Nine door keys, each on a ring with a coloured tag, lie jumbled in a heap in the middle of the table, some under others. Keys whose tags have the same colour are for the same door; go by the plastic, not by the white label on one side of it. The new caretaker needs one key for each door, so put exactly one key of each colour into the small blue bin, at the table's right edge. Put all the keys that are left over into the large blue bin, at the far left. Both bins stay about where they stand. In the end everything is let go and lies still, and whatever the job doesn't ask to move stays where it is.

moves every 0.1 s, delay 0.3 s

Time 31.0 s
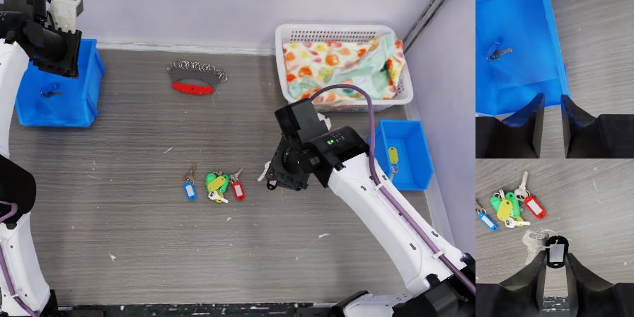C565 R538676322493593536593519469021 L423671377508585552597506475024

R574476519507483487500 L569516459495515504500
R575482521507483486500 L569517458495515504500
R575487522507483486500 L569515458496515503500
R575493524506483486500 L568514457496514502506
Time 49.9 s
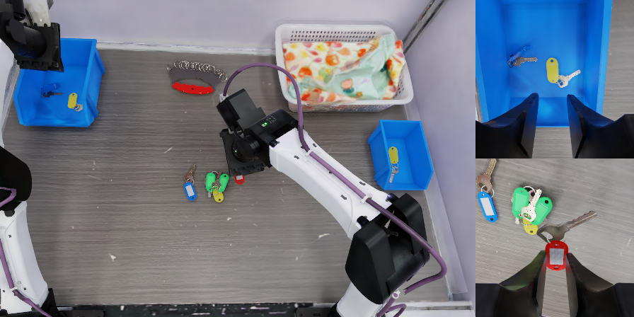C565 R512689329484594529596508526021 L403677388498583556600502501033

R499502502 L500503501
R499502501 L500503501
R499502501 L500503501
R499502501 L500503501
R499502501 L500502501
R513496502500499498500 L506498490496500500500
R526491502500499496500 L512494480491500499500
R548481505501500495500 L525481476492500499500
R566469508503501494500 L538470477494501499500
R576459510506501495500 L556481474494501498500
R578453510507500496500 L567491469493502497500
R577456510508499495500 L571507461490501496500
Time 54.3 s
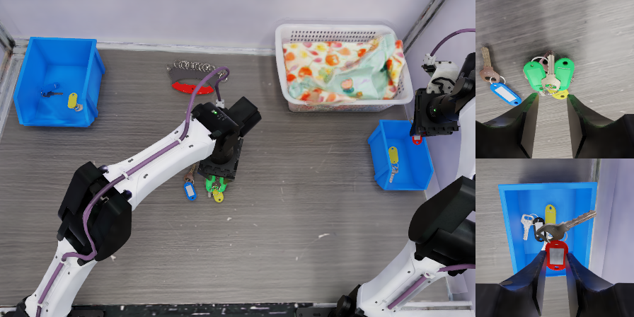C565 R619679352508591541600491499021 L501703329506598517598498479033

R501498501
R501498501
R501498501
R501508500498501501500 L498507498499500501500
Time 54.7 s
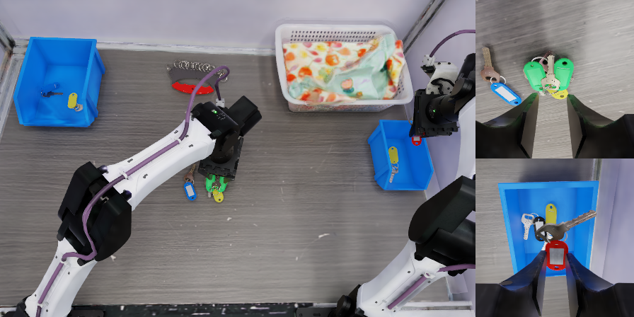C565 R619680352508591541600491499021 L501703330506598517598498480033

R501518499496500502500 L497514495497500502500
R500534498492500504500 L497519494496500503500
R500549497488500506500 L496525494495500504500
R499559496486500507500 L495528493494500505500
R497561495485500507500 L495529493494500505500
R497549494488500506500 L496524494495500504500
R497540494490500505500 L496518494496500503500
R497530495492500504500 L497513495497500502500
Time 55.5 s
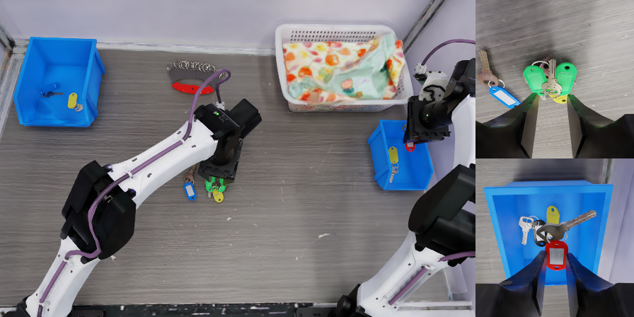C565 R619691352505594533600495500021 L501707329504599515598499480033

R497526495493500503500 L497511495498500502500
R497520495495500503500 L497511495
R498515496496500502500 L497511495
R498512496496500502514 L498511496498500502494
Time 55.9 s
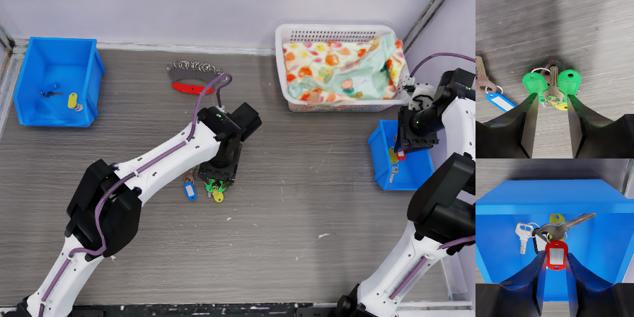C565 R619701351501597525600499500021 L501709329502599513598501480033

R498511496496500502512 L498510496498500501494
R497511496496500502510 L499509497498500501489
R497510496496500502500 L499508497498500501489
R498509496497500502500 L500506498499500501489
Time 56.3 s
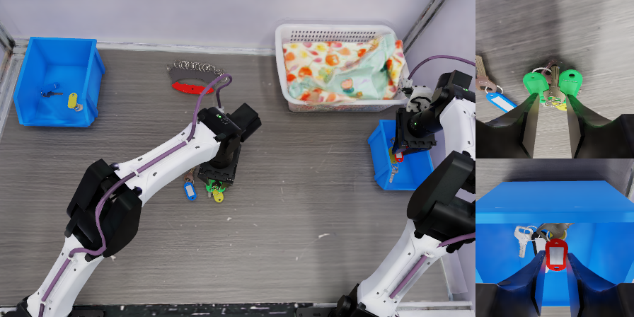C565 R619702351500597524600500500027 L500710328501599513598501480029

R498505497 L499506498499500501489
R498501497 L499506499499500501494
R498499498 L499506499499500501494
R499491499501500499500 L499504499499500500494
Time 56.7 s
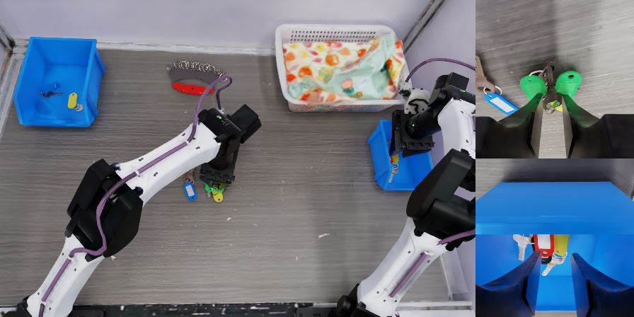C565 R619705350499598522600501500032 L500711328501599512598501480022

R500483500503500498500 L499502499499500500504
R502467503507500496500 L500499500500500500500
R503451505511500494500 L500497500
R503433505515500492500 L501493501501500498500
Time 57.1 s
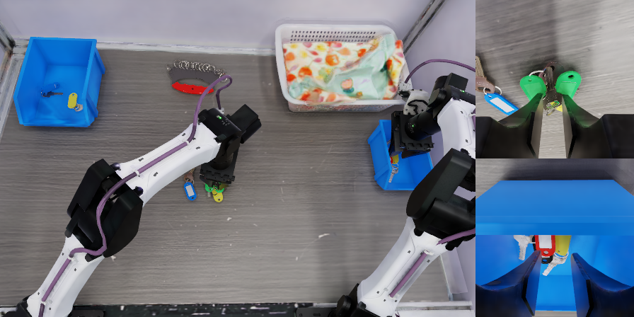C565 R618705350499598521600501500032 L500711328501599512598501480022

R503421505519500491500 L502488501502500498500
R503428504517500491500 L502481502503500496500
R501442503514500493500 L503474503504500495500
R501465501509500496500 L504460504507500493500
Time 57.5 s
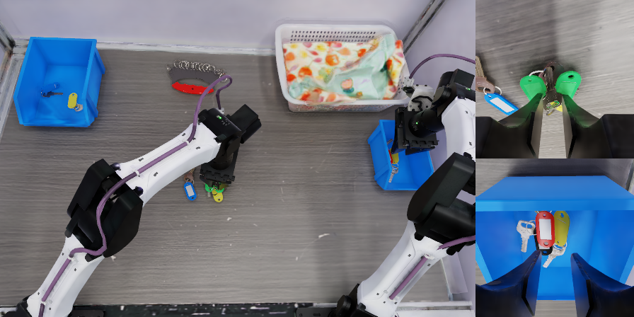C565 R619697350501596526600499500032 L500711328501599512598501480022

R501480501505500497500 L506446506509500490500
R501484501504500498500 L506435506511500488500
R501484501504500498500 L508425508513500486500
R501484502504500498500 L507428507513500487500
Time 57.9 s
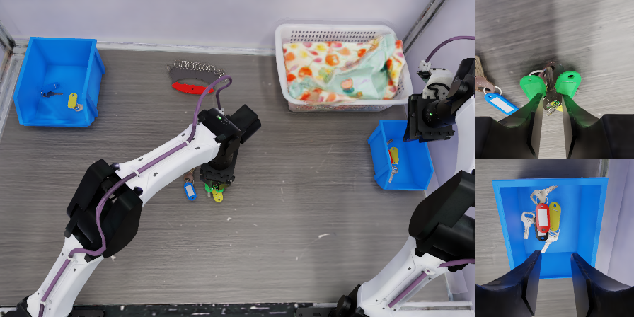C565 R619684351506593537600494499032 L500710328501599512598501480022

R501483503505500497500 L506436506511500488500
R502483503505500497500 L505452505509500491500
R502484503505500498500 L504462504507500493500
R502488503504500498500 L503466503506500494500
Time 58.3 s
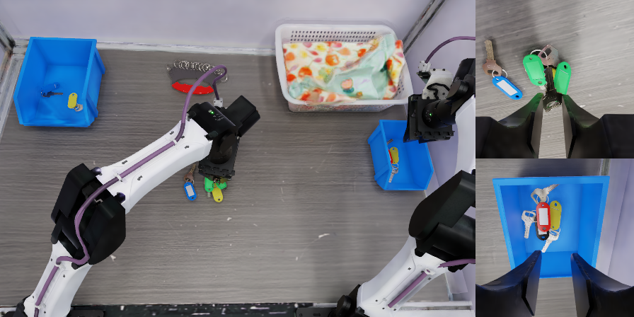C565 R619684351506593536600494499032 L501698329509598520598495480022

R501495503 L503466503506500494500
R502500503 L503466503506500494500
R501501503 L503466503506500494500
R501501502 L503468503506500494500
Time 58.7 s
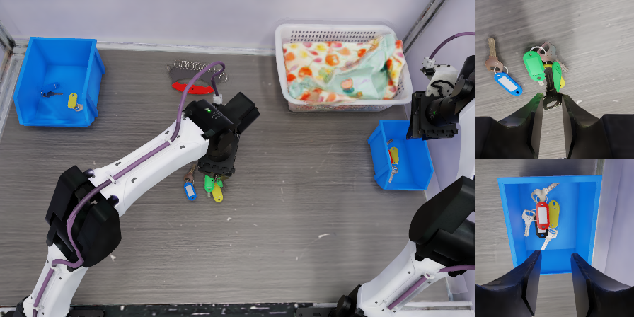C565 R619680350507592539600492499032 L501697329509597520598495480022

R501502501 L503472503505501495500
R501502501 L503481502504500496500
R500502500 L502492502
R500502500
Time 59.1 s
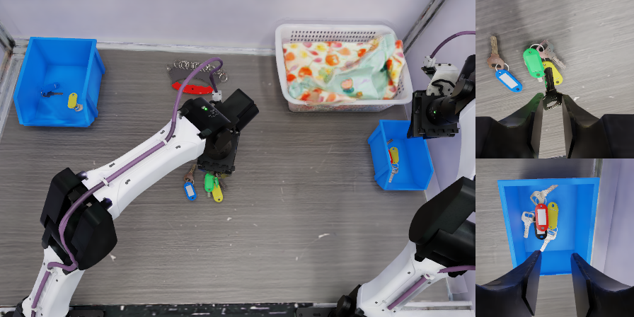C565 R619680351508591540600492499032 L502691329513596524598492480022

R500502499 L501504501
R500502499 L501504501
R500502499 L501504501
R500502500 L501504500
